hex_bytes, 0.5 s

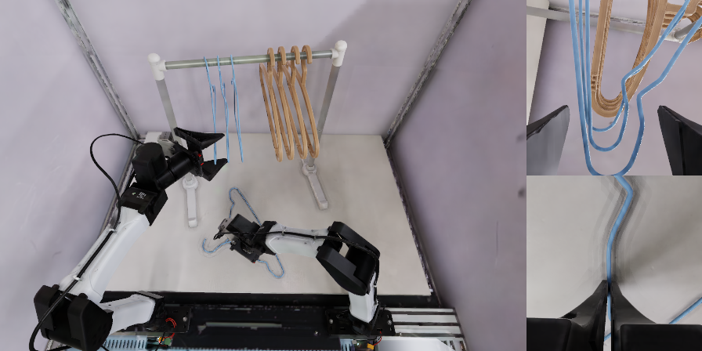R -36 941 322, -34 92 20, 48 -1 88, 2. L -108 572 483, 63 11 77, -2 -99 16, 83. Camera 958, 1 82 57, 100 -1 0

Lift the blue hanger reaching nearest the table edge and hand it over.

86C7FD6EB8008017F6FFF7FF78B57D8087B28C5085
